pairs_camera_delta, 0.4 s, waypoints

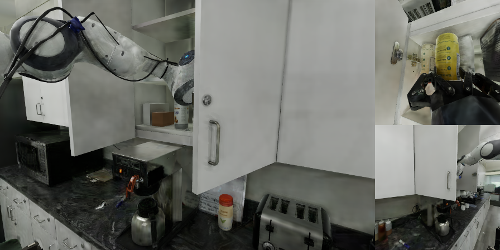R 232 -69 792, 68 43 60, -62 -11 78, 70. Camera 688, 1 -99 -14

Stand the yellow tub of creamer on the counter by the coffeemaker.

position x=-70 y=+3 z=-36 rotation rx=+0.0 ry=-1.2 rz=+0.2 grip=-40
